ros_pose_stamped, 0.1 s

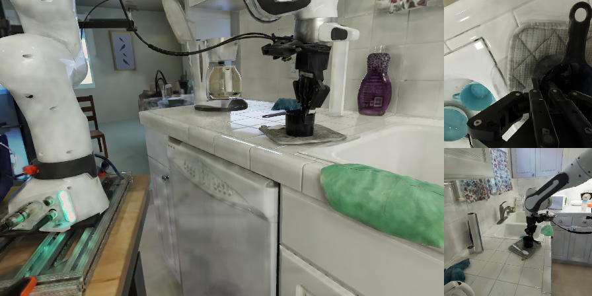R 564 -15 59, -1 7 -100, -4 100 7, 4. Camera 271 -630 185, 13 95 -29, 99 -14 -5
pose: {position: {x: 0.5636, y: -0.0149, z: 0.0586}, orientation: {x: 0.022, y: -0.999, z: -0.037, w: 0.003}}
gripper: {position: 0.0042}

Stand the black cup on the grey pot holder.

pose: {position: {x: 0.5666, y: -0.0125, z: 0.0535}, orientation: {x: 0.026, y: -0.998, z: -0.049, w: -0.004}}
gripper: {position: 0.0000}
